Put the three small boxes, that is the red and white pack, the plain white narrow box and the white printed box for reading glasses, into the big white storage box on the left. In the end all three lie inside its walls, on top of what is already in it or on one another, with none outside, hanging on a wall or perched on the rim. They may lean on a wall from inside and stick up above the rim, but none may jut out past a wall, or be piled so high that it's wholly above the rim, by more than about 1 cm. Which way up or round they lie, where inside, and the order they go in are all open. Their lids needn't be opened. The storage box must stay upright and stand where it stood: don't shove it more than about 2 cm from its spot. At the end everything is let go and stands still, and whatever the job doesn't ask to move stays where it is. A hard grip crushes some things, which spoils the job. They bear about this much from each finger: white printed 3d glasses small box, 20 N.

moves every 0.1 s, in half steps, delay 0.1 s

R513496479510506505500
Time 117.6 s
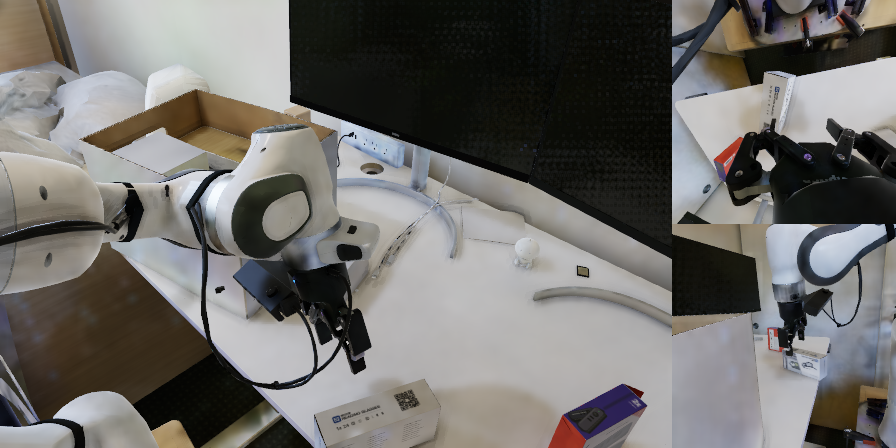C537 R501656378521595477450530581088e408566305

R527492460518512507500
R538488438533522512500
R545484427545526515500
R545484427545524513500
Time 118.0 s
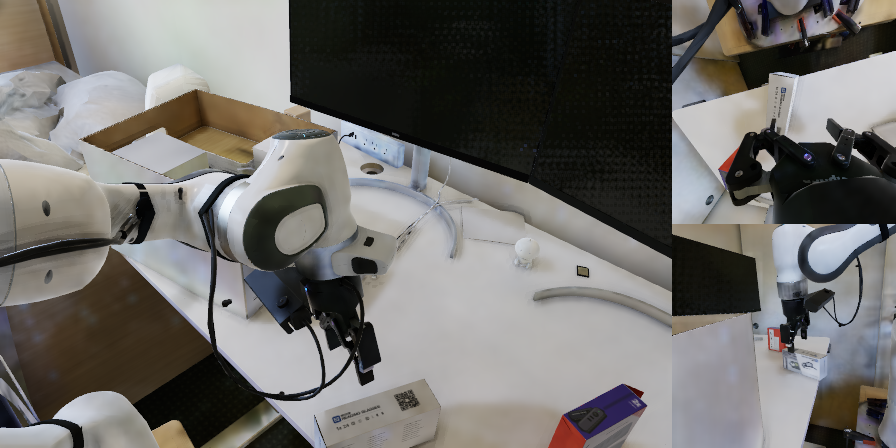C537 R506655372514598486457519588088e408567303

R541482428544522509500
R525488456530512504500
R510492477518506499500
R500496496510500499500
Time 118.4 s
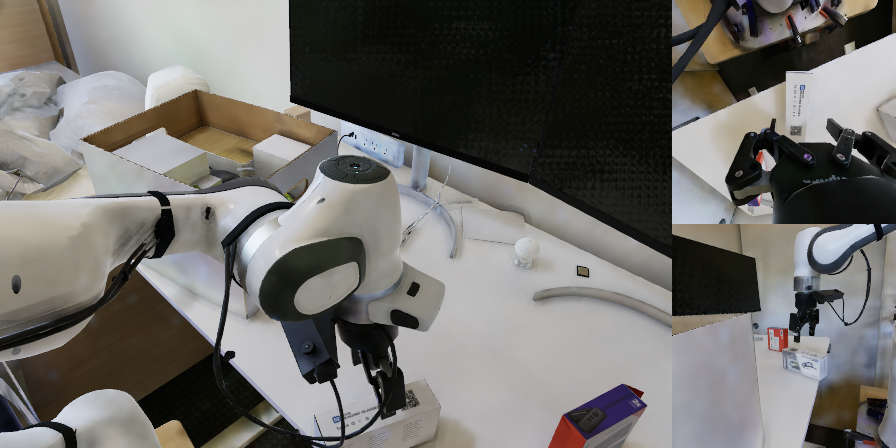C537 R511653363509600499465503594088e405569299

R498498504506498498500
R498498504506498498500
hold
hold
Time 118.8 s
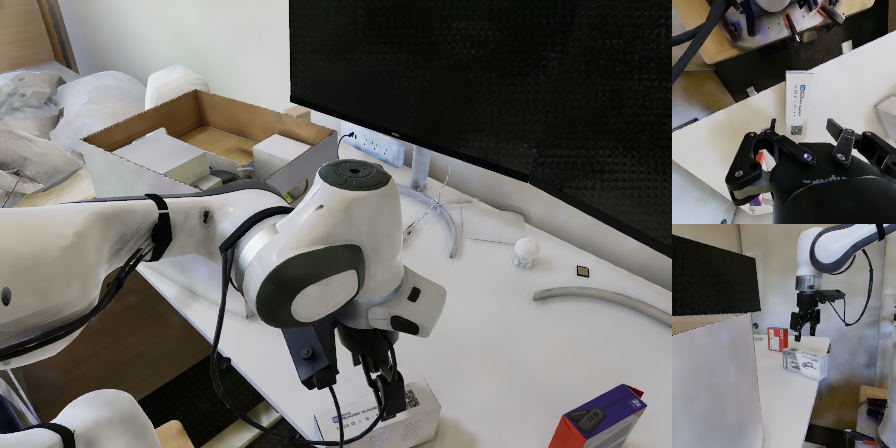C537 R511653363509600502466501594088e403570298

hold
hold
hold
hold
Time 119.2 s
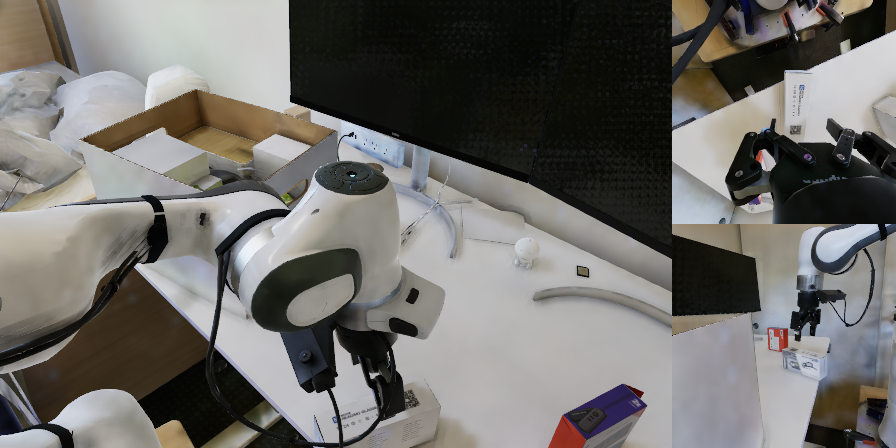C537 R511653363510599504465500594088e402571298

hold
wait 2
R510532501
R518562501
R520592501
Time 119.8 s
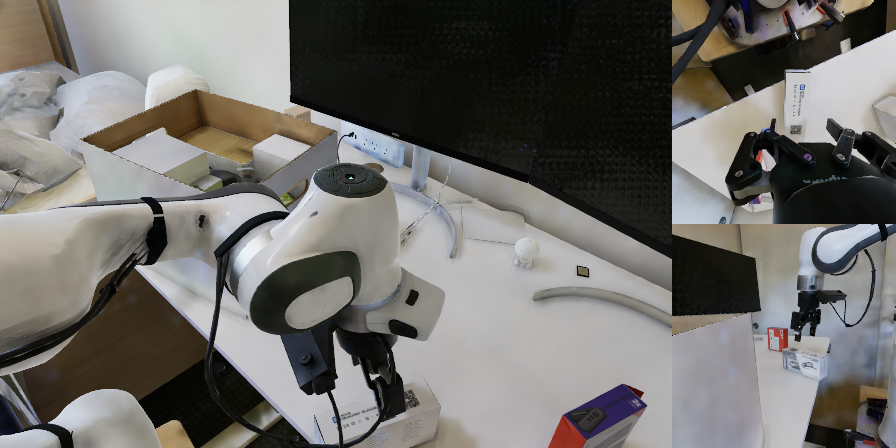C537 R512655363511599504465500594088e403570299

R518610501
R514602501
R508590501
R506556500
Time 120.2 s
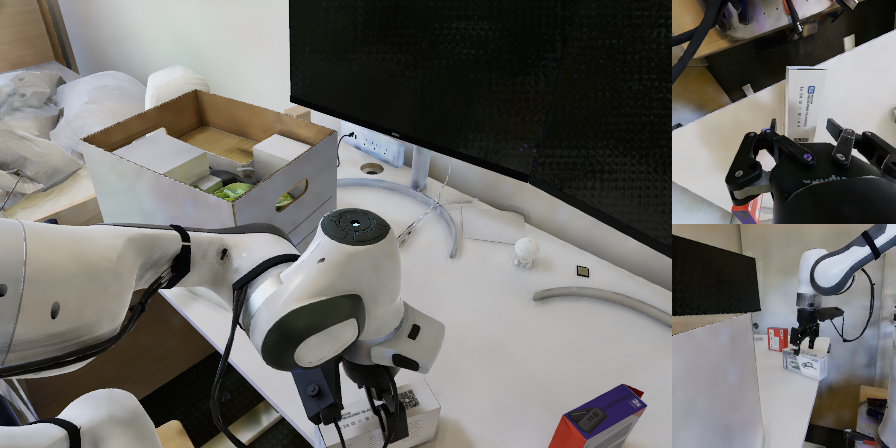C537 R513668363511599504465500594088e407567302

R506530500
R506510500498500502462
R506502500498500500462
R504500500498500500465
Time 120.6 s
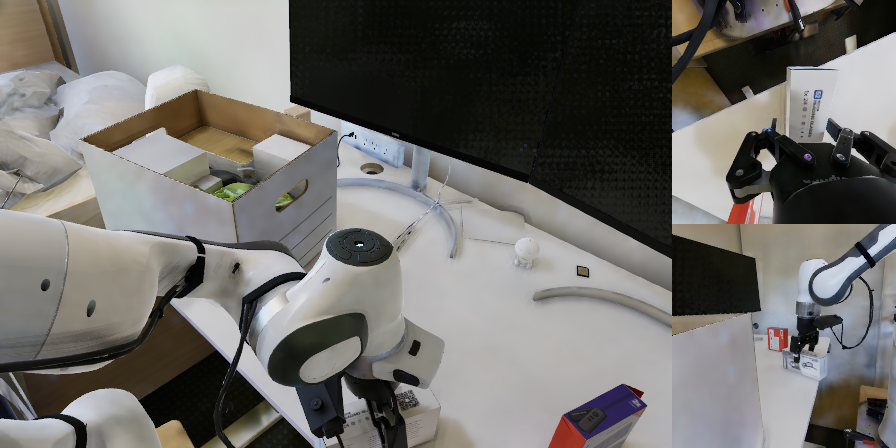C537 R513673363510599504466500594075e411565304

R504500500498500500475
R504500500498500500484
R504500500498500500494
hold
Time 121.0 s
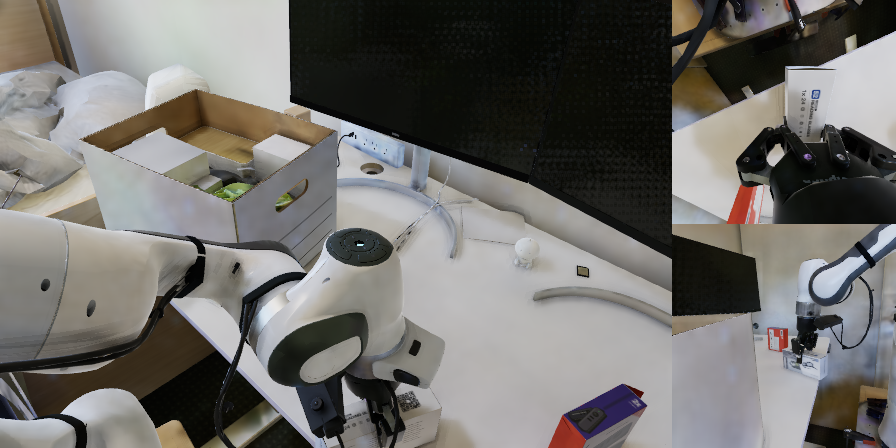C537 R513673363510599504466500594050e411565304

hold
hold
R502478500
R502454500
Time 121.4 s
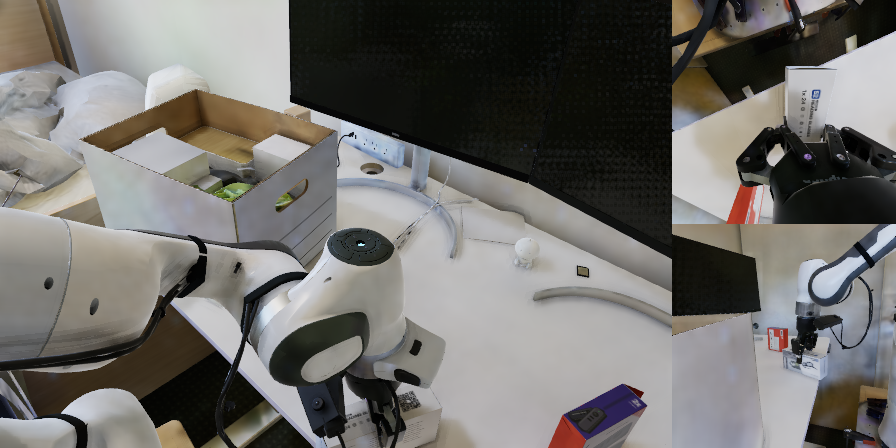C537 R514673363510599503465500594050e411565304

R500420500
R494392498
R490388495
R486394493
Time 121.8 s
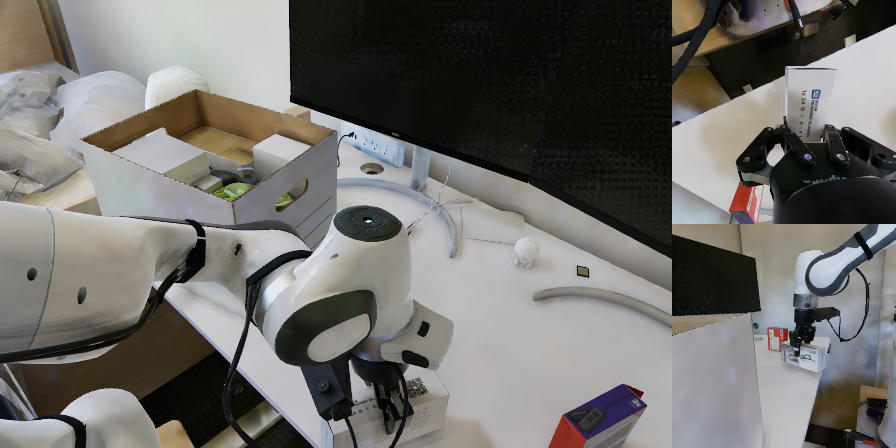C537 R516663364510599503465501594050e409566303

R485428491
R483458491
R483480491
R483490491
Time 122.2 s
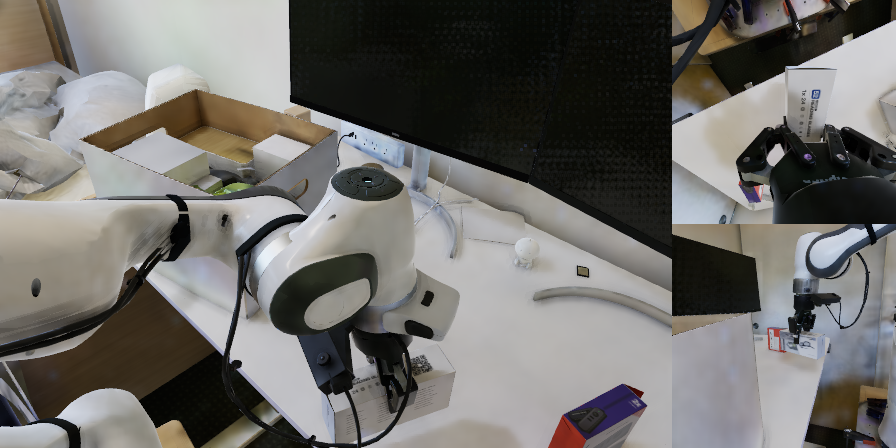C537 R516655364511599504466500594050e406568301

R483492491
R486490493
R490490495
R494494500
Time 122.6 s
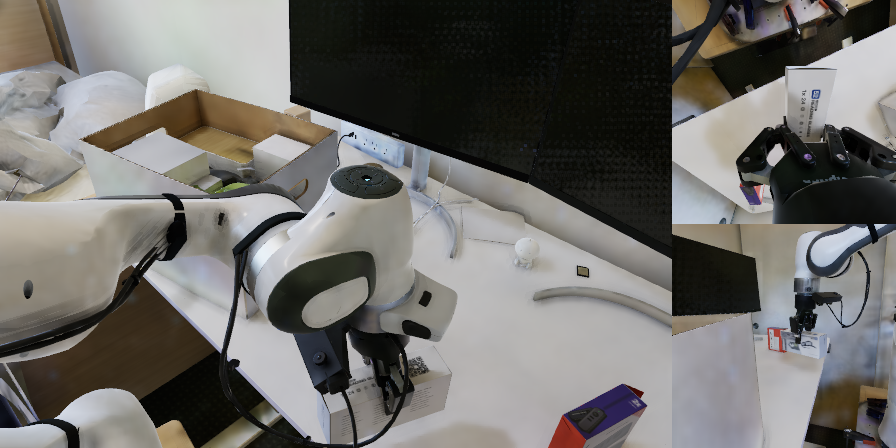C537 R514654363510599503466501594050e406568301

hold
hold
R500504502
R500504502
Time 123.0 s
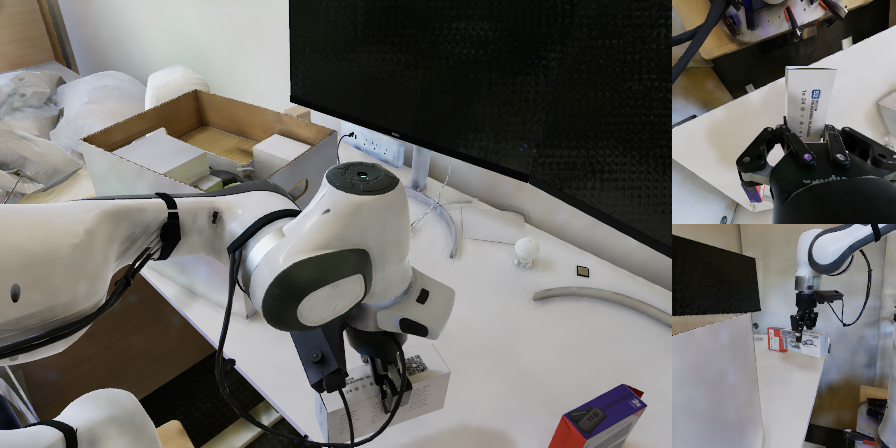C537 R514653363510599503465501594050e404569300

R500504502
R500504502
R500504502
R500504502
R500504500
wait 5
R491474513500498500500
R480450527500494500500
R459410549500484500500
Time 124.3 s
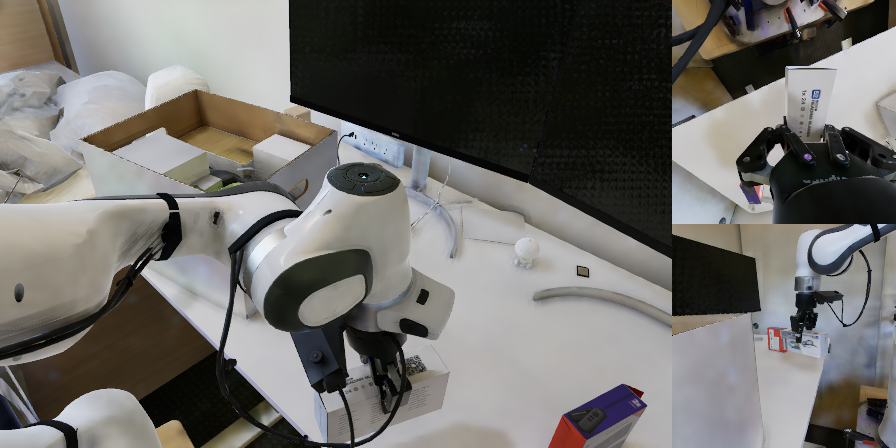C537 R513653364509600503464501593050e405569299

R441378570500476500500
R424360585502464498500
R414356597504458500500
R407362602504448502500
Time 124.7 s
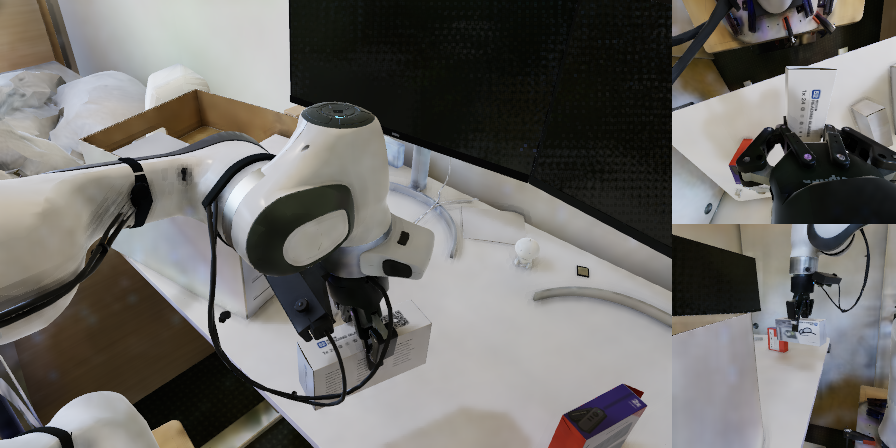C537 R507638372510599503454502589050e405570295

R405370604502442504500
R405378606502434504500
R405386610500430506500
R406396614500426506500
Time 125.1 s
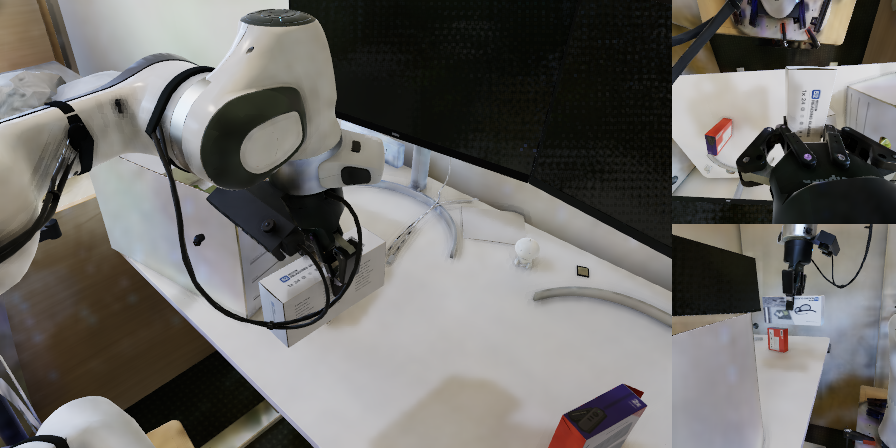C537 R492617388511599507429503570050e409570291

R406406616497424508500
R406418618497424508500
R406426618497424508500
R404436618497424508500
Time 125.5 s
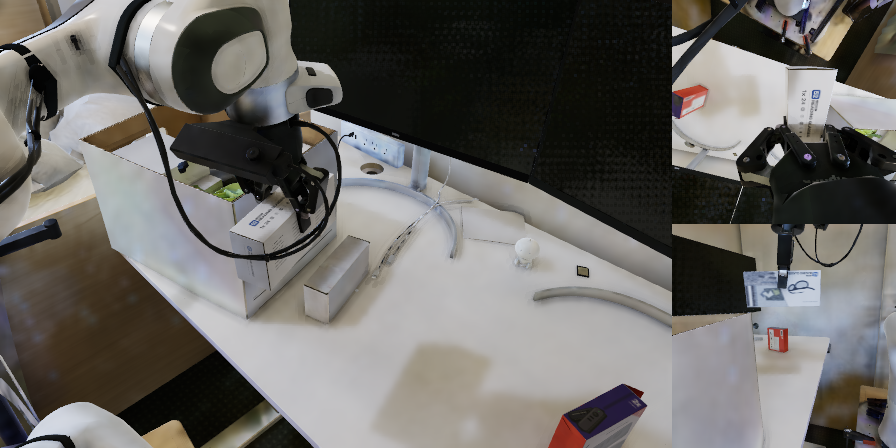C537 R479605403508599510409503542050e417566293

R402442618497424508500
R400450618495422508500
R398458618496422506500
R398466620498422506500
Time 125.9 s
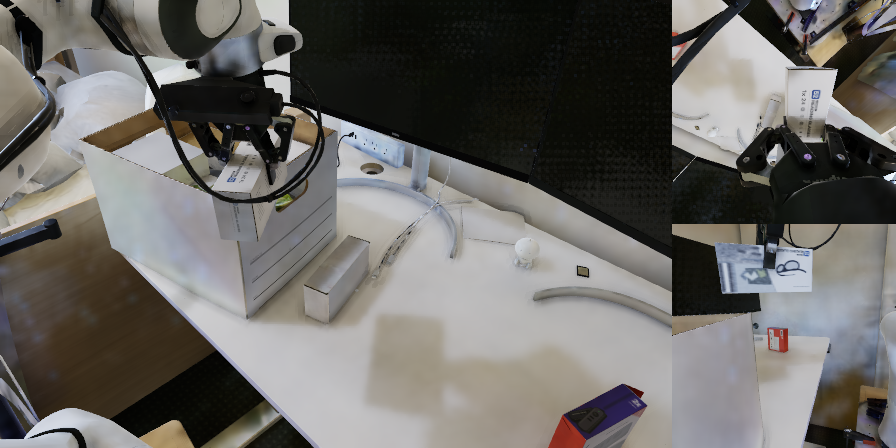C537 R467599416505599511401503512050e424562299

R396472622497422508500
R392480621497422508500
R390486623497422508500
R386494627497422508500
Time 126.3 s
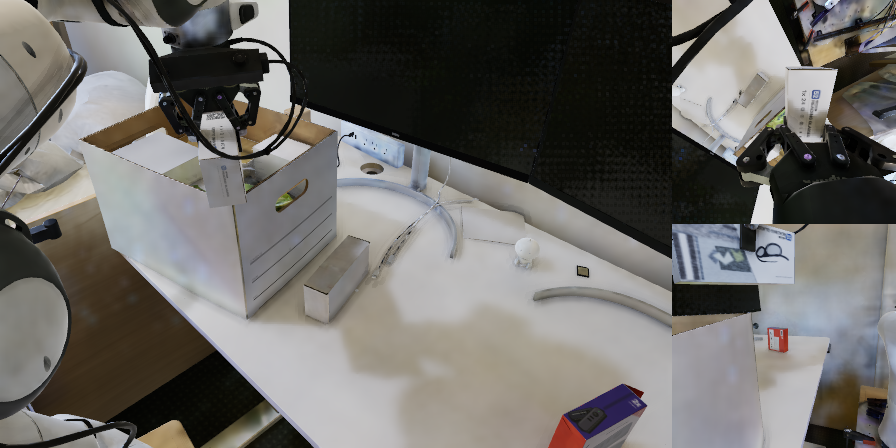C537 R451597434501599510404504471050e431558312

R383498631497424508500
R381502639497424508500
R379506643497424508500
R380510647500428506500
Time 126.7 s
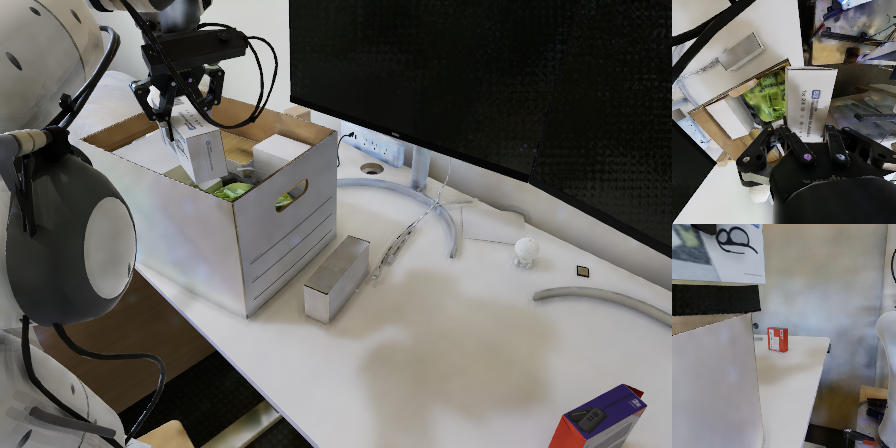C537 R434599451496600508420502440050e436558328

R384514649500434504500
R401512632500446504500
R416508615500456504500
R449498577498470506500
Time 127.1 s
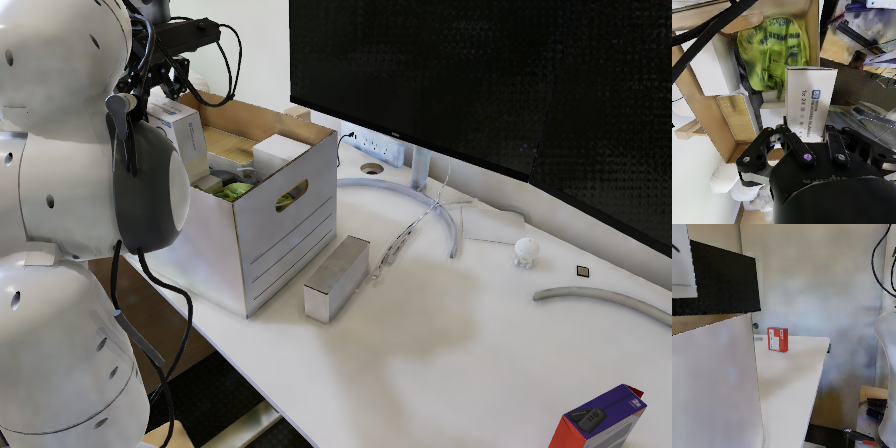C537 R418603469495600507438502421050e440561346

R473488546500480506500
R488480523500488506500
R495476512502490504500
R496478504502492502500
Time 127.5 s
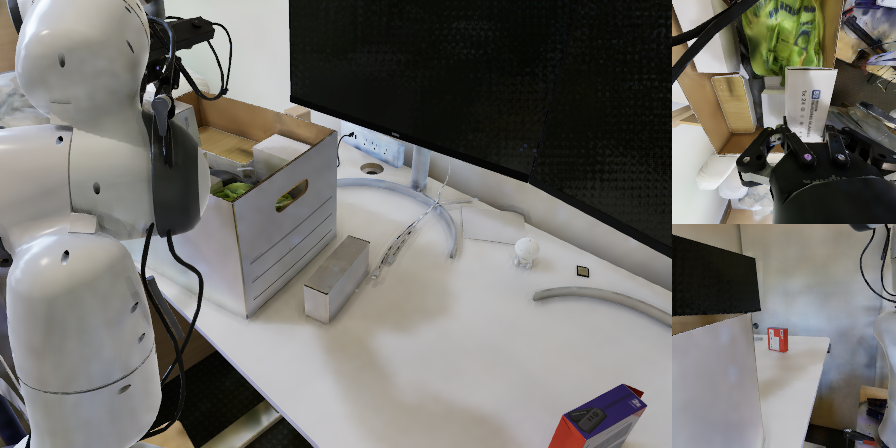C537 R415604474493600506442501419050e441565355

R494482502500492502500
R496490502500494502500
R498496504
R502502506
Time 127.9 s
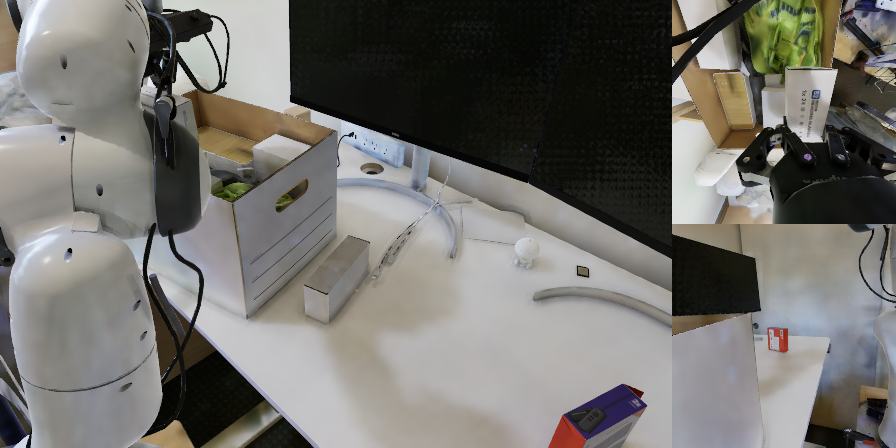C537 R414601474492600506445501417050e441565356

R502504502
R502502500
hold
hold
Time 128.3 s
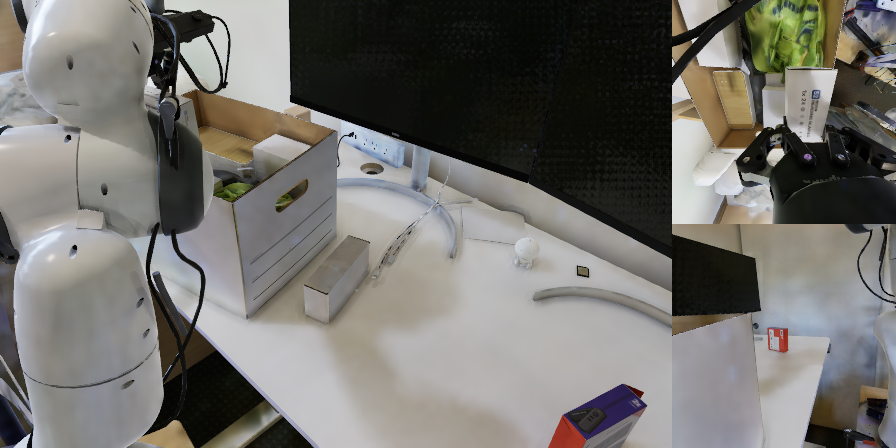C537 R414602475492600506445500416050e441566357

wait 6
R492518503
R481538509
R479564511
R477584517
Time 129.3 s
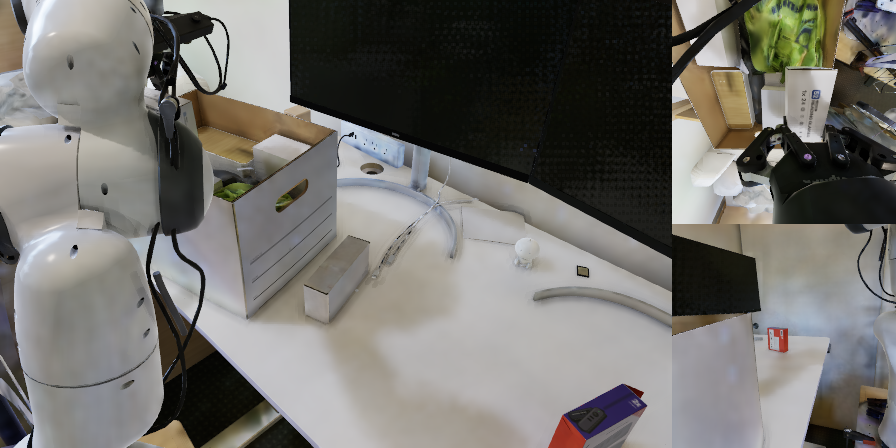C537 R413604475492600504446499416050e441566357

R483582517
R489572513
R493556510
R495544508506504500500
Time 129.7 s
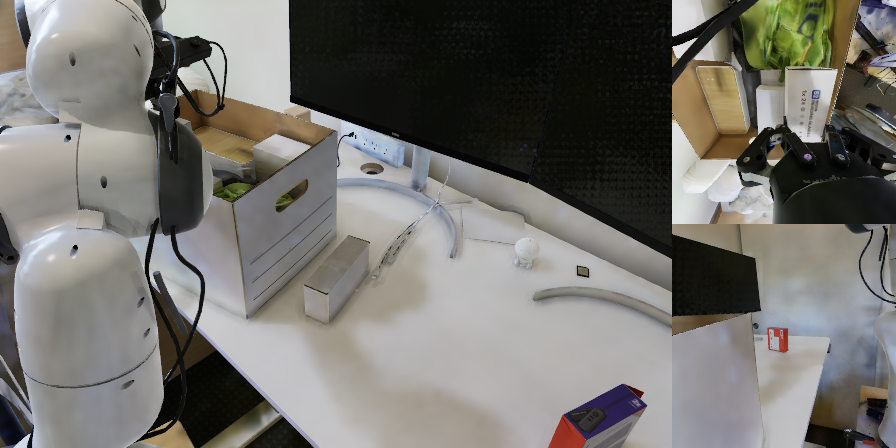C537 R411614476492600503446498416050e441566357

R498528506506504500500
R500516502506504500500
R500508502506504500500
R500504502506504500500
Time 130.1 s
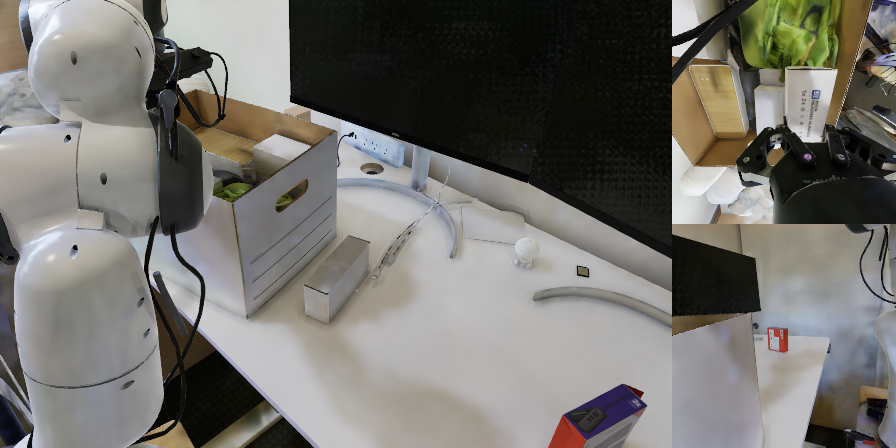C537 R411618476492600503446499416050e441565357

R498504502
R498504502
R498506500
R498504498
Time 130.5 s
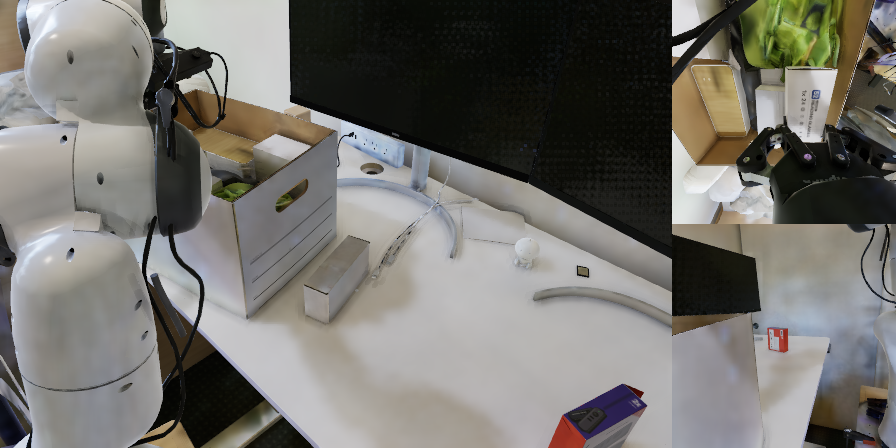C537 R411618477492600505446500416050e441565356

hold
hold
hold
hold
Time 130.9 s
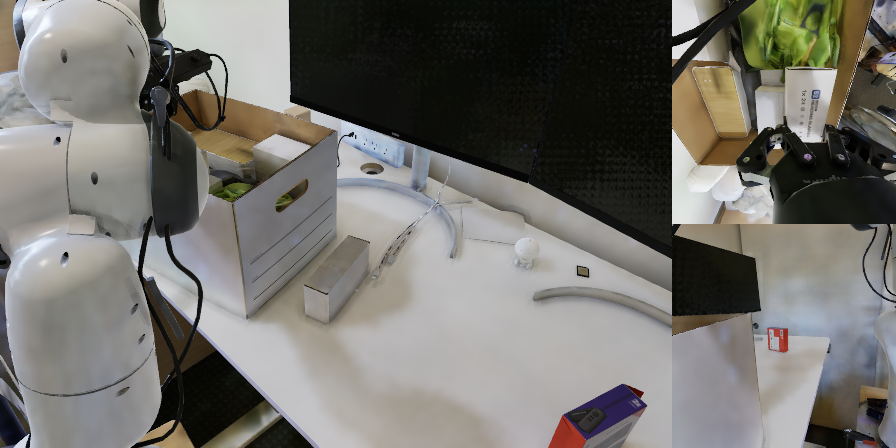C537 R411618476493600506445501417050e441564355

hold
hold
R498500502498500502517
R500500502498498500517
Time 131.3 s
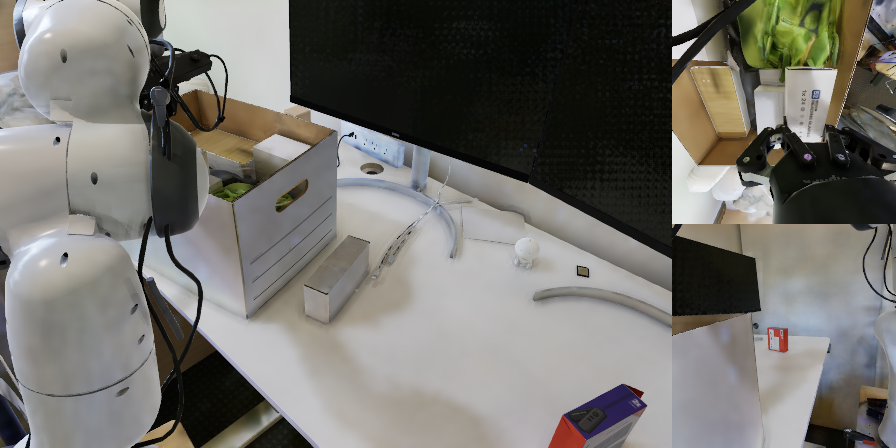C537 R411618476492599506445501417051e441564355

R500500504500498500515
R500500504500498500505
hold
hold
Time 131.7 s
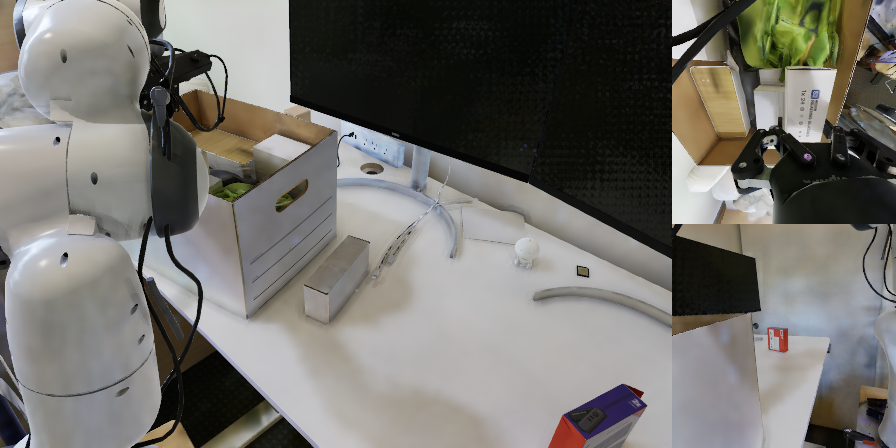C537 R411618476492599506445501417068e441564355

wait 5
R502468500
R504438498
R523396483498504500500
R540366470498510502500
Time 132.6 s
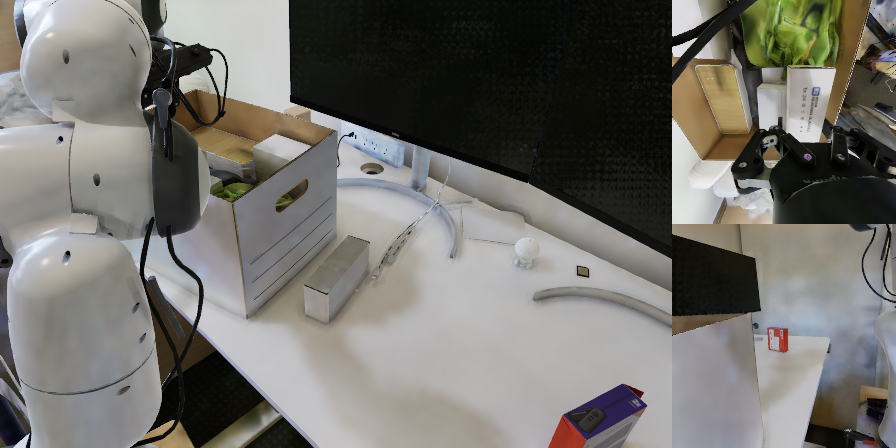C537 R412612477491599507445501417068e441564355

R579382451500520502520
R614412435502530506520
R641456421501540508518
R656488408501546508509
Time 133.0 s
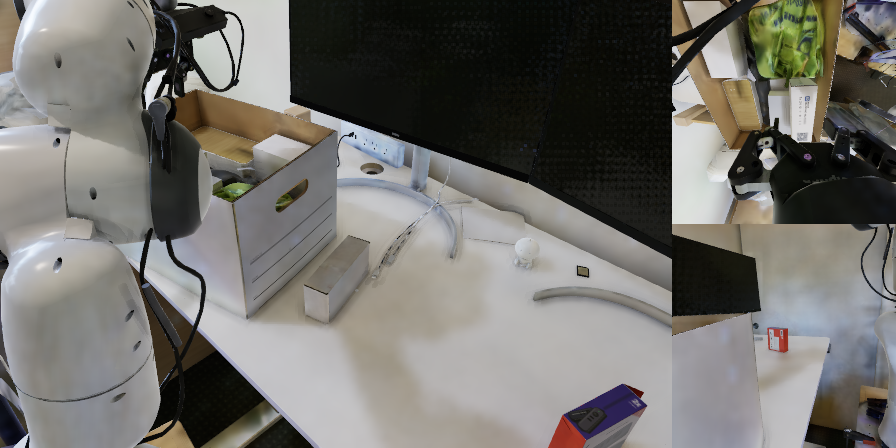C537 R426596473489599511436501423088e442563350

R661514400504552506500
R659526400508556506500
R655534402512564505500
R651540399514568505500
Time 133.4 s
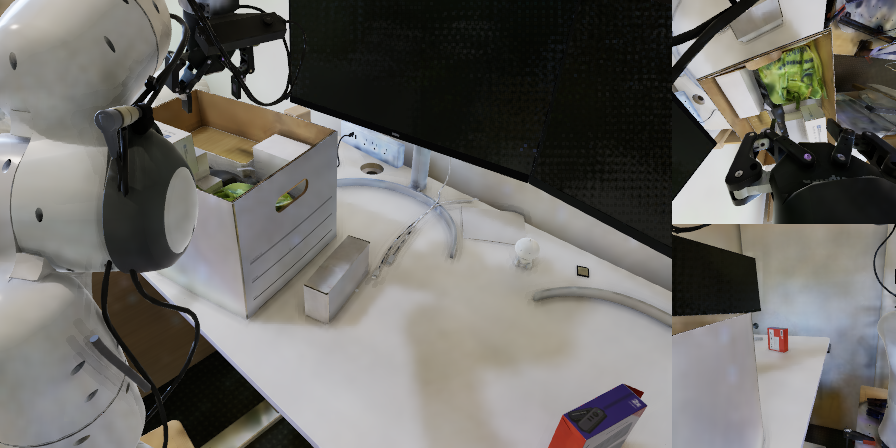C537 R448596464488598514421499439088e442559338

R641548401514574505500
R633556400516576505500
R620572406516576503500
R612586407518576503500
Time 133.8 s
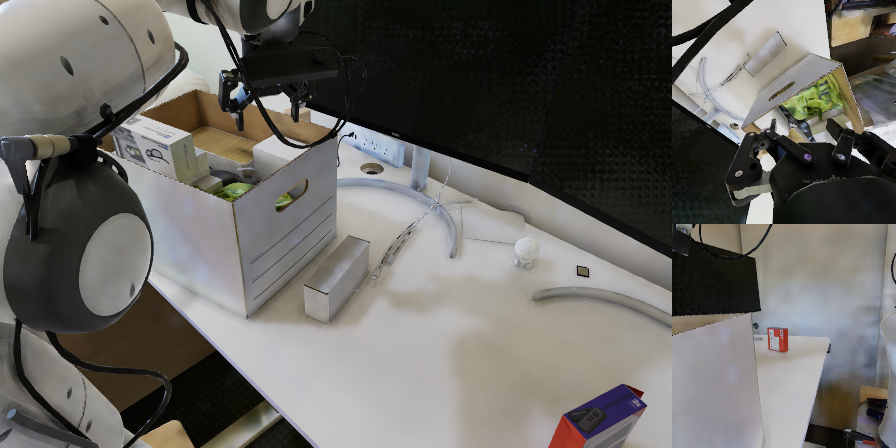C537 R475601451493596526404500473088e437557323

R598610414518576501500
R585628421518576501500
R566652432516574499500
R550668439516574497500
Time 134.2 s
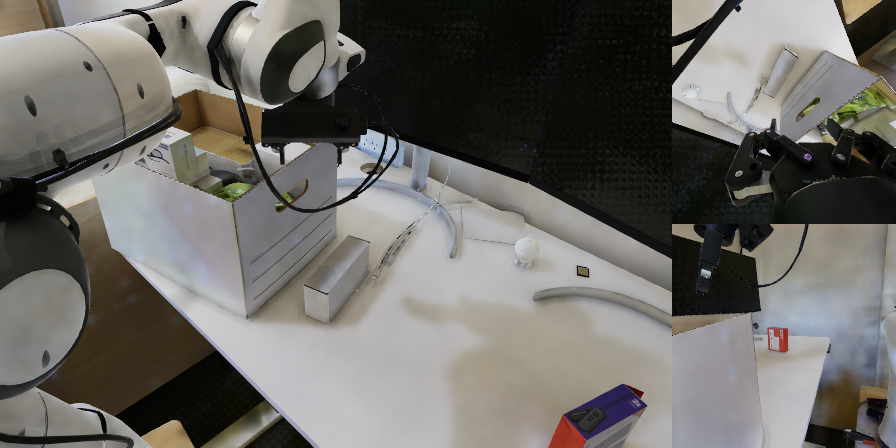C537 R491616443503594534400500508088e432558315

R531680450514570495500
R519684459514566495500
R508662464510552495500
R504636468508542495500
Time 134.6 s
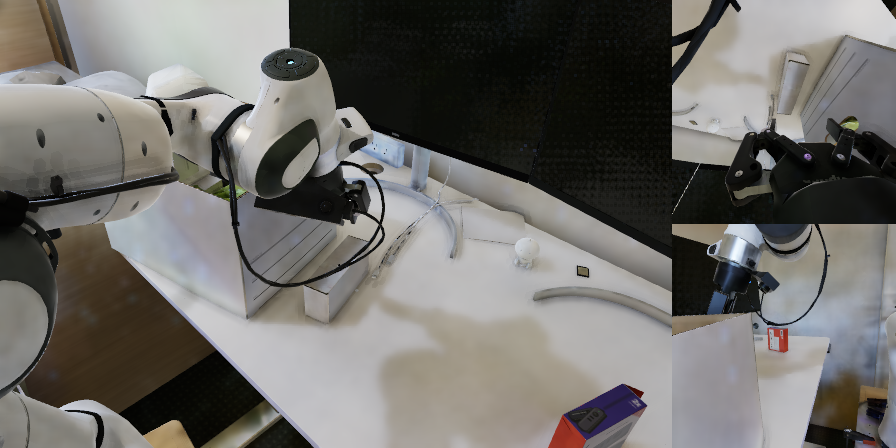C537 R496642440515591538407500537088e428558314

R504586474504528496500
R505546480502518496500
R505520484502512498500
R507508486500508496500
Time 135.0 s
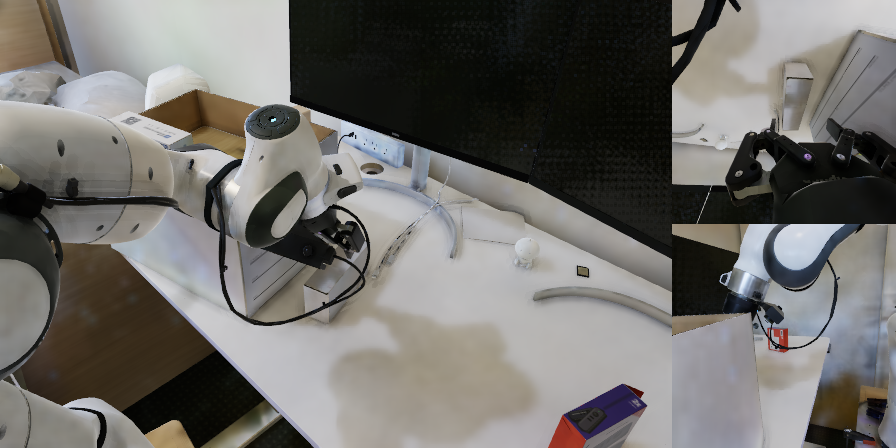C537 R496651438519590538411499546088e427558316

R505508486500506498500
R503508486500506498500
R501508486
R501506488
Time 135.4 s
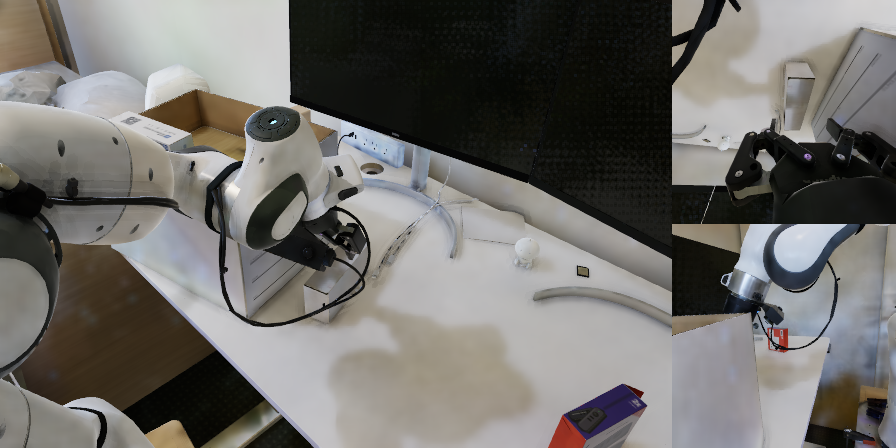C537 R496652438520590538412499548088e427559316

R499502492
R498498494
R500496498
hold
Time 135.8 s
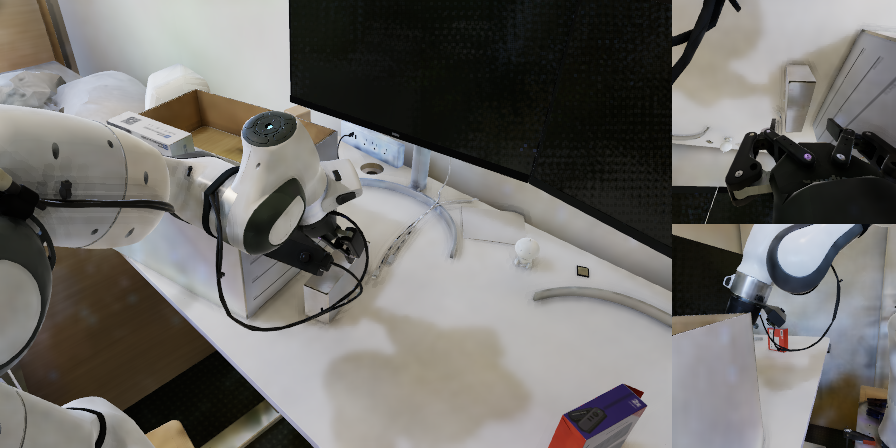C537 R496653437521590538412500548088e426559316

hold
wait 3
R503530508
R507558518498502500500
R509588523
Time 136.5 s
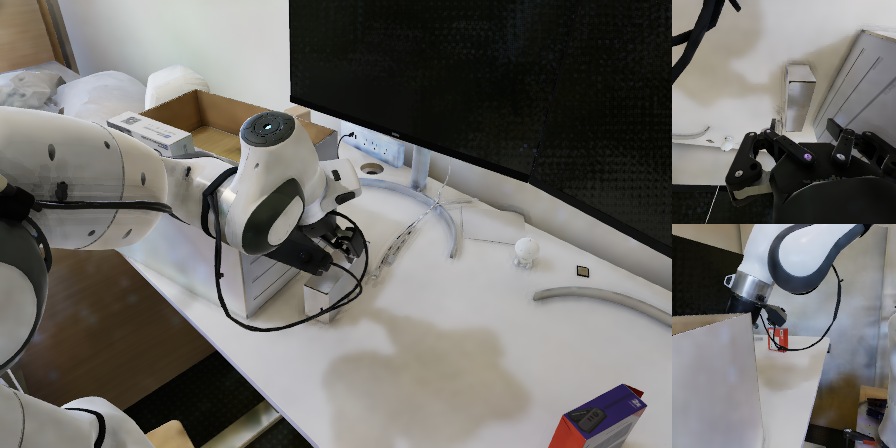C537 R496654436522590538413500549088e427559318

R510608527498504500500
R509604523
R507590518
R505558514
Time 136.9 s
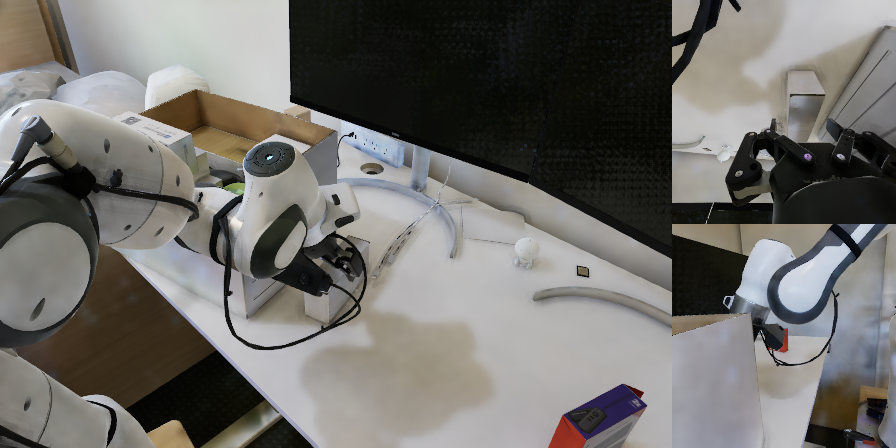C537 R497668438523590537414501550088e432558325

R503532512
R501512510502500500460
R501502508502500500460
R501500508502500500460
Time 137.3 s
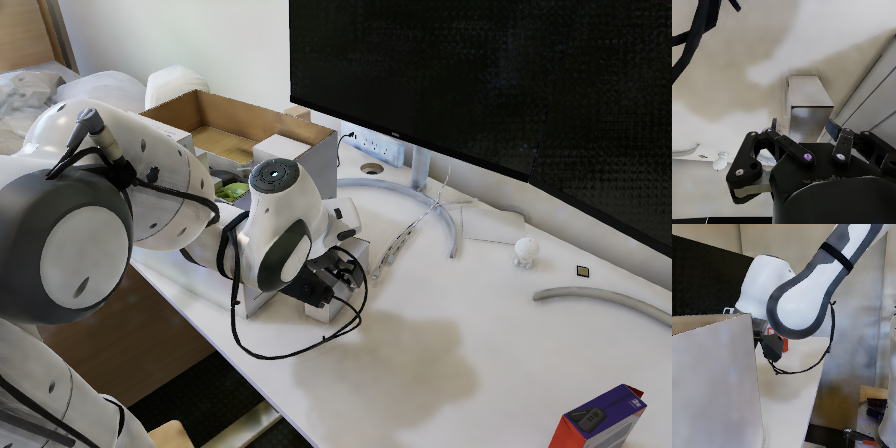C537 R497672439522590537414501550080e435558328

R500502506500500500460
R500502506500500500460
R500502506500498500460
R502502504500498500460
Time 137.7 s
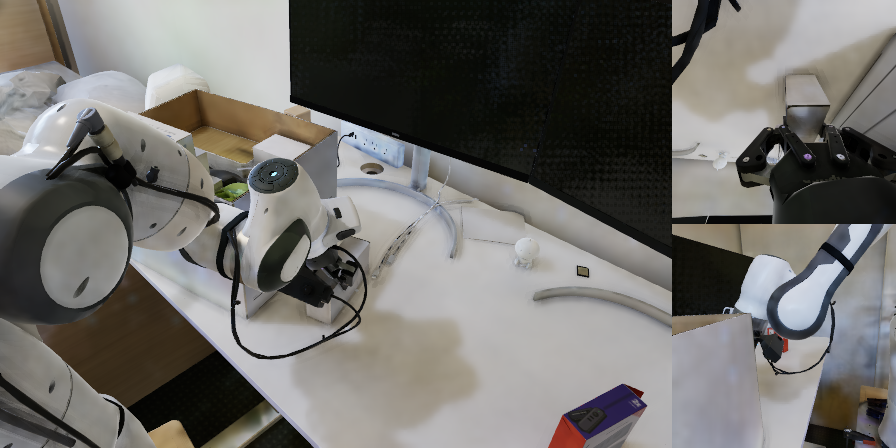C537 R497671439523590537414501550051e435558328

R502502504500498502460
R502502504500498502460
R502502504
R502502502
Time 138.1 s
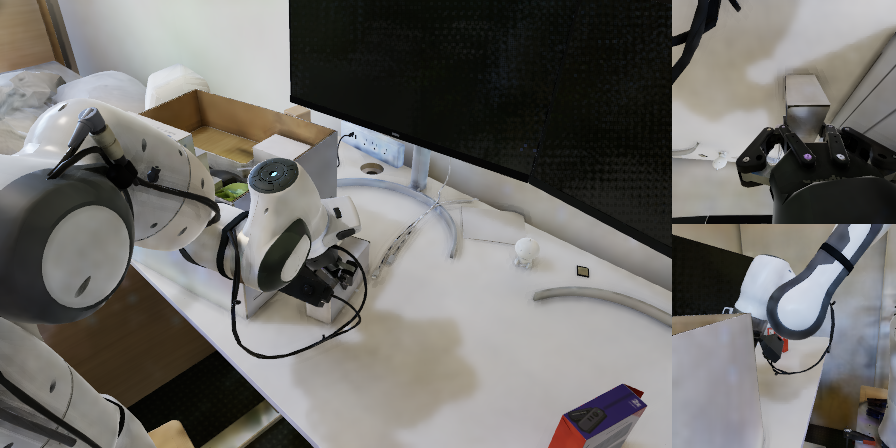C537 R497671440522590537414501550051e435558329

R500502500
hold
R498502498
R496502498
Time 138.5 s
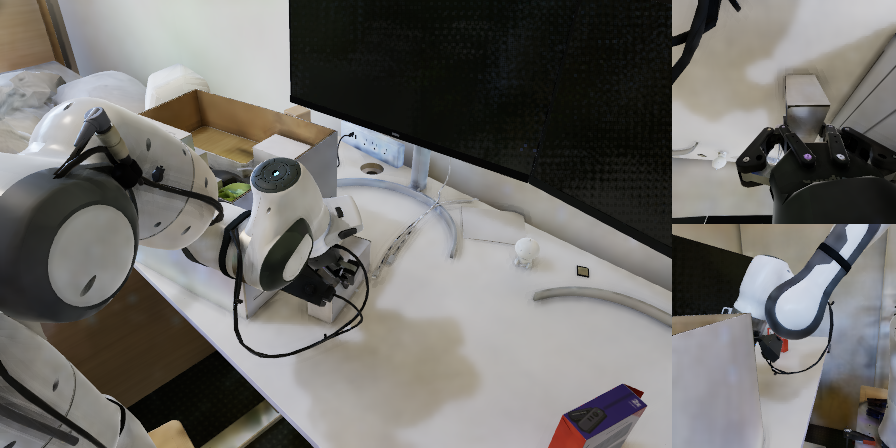C537 R498672440522590538413501550051e436558329

R496502498
R496502498
R496470498
R496438500
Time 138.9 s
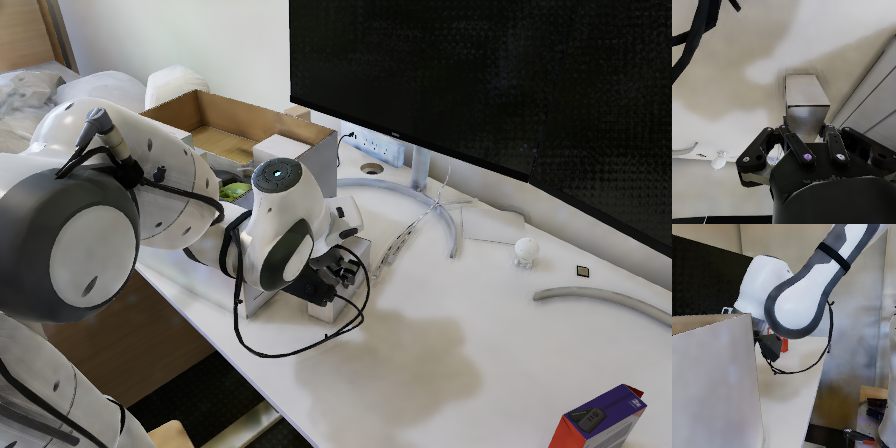C537 R498671440522590538413500550051e436558328

R502384500
R506336500
R514304501500494496490
R518290499502490496490
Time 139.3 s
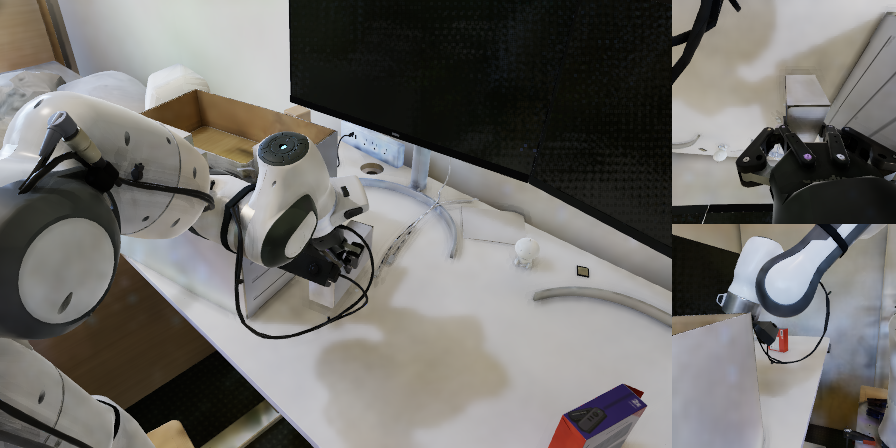C537 R499660442520591537413499549051e433558324

R526294502502482498490
R534304508500474498490
R539312523500464500490
R540318537498456500490
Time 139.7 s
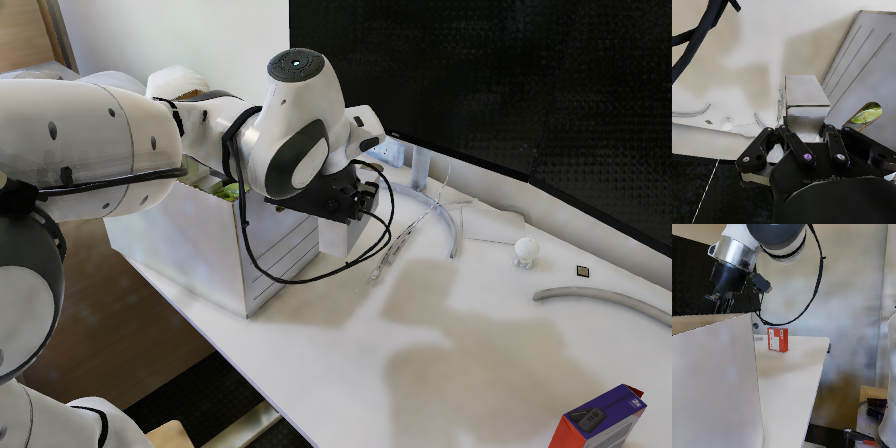C537 R504627443517590541407500538051e430558317

R522330558498444500490
R507342577498436500490
R482366591498432502490
R468386600498430502490
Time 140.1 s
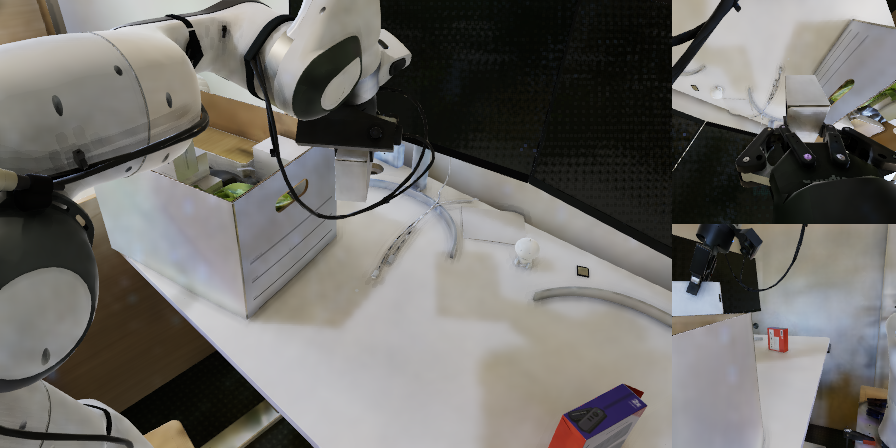C537 R505604450504590544400501508051e437557321

R453418603498430502490
R445442605498430500490
R441468602498430500490
R438482598498430500490
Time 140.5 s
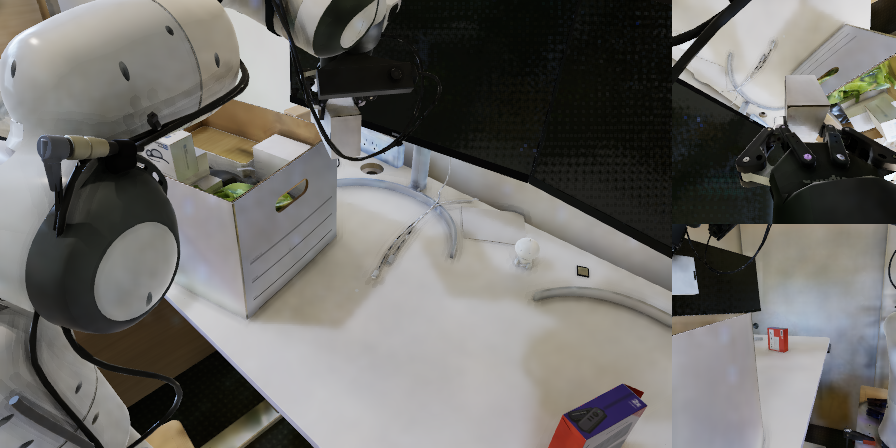C537 R497596463489590543403500476051e445558332

R436494594498430500490
R434498592500430500490
R430502596500430500490
R426502597500430500490
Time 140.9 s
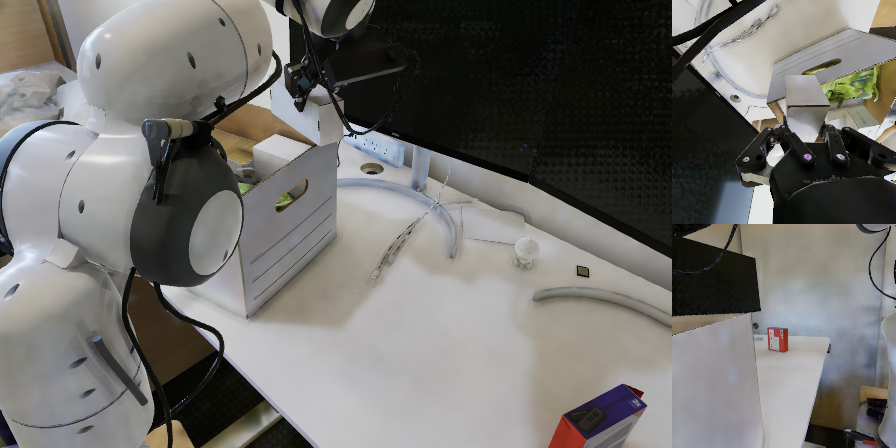C537 R484599478473590534422500438051e454563348

R430502594500440500490
R440502588500450498490
R472494560500470496490
R498486534500486496490
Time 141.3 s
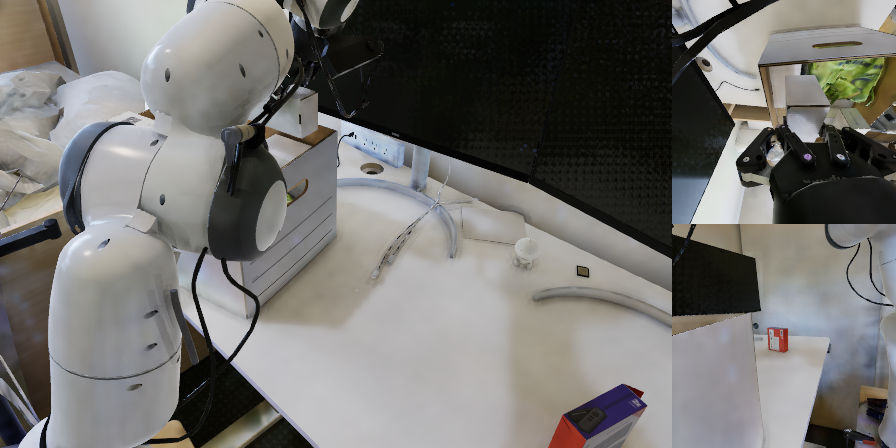C537 R472602490463589525442499419051e460570361

R517478511500496494490
R522472497500500494490
R521472491498502494490
R519474489498504494490
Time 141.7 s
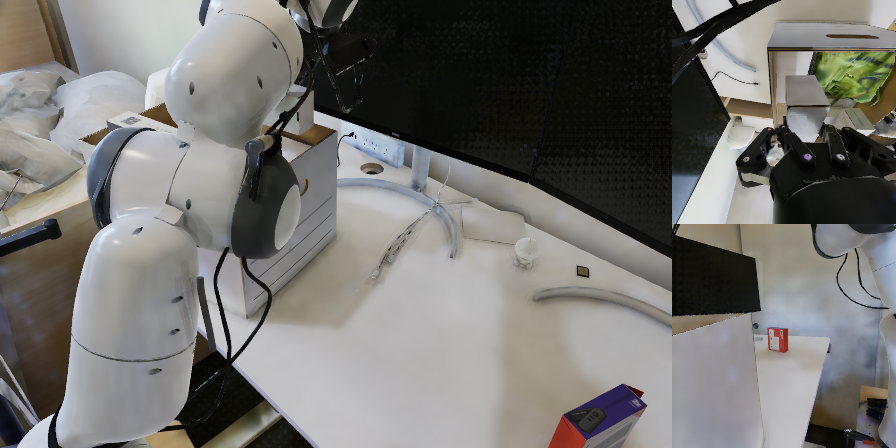C537 R471603494461589524447499415051e462575368

R515480491498504494490
R508490495498506498490
R504498496
hold
